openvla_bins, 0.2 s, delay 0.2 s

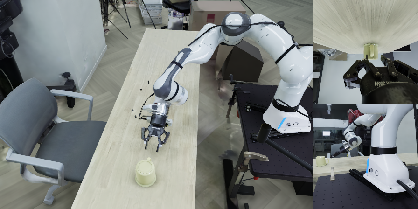R -23 210 1164, -21 93 -30, 97 16 -19, 53. Camera 1008, 0 -75 -66

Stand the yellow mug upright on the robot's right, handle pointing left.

127 135 128 128 128 128 152
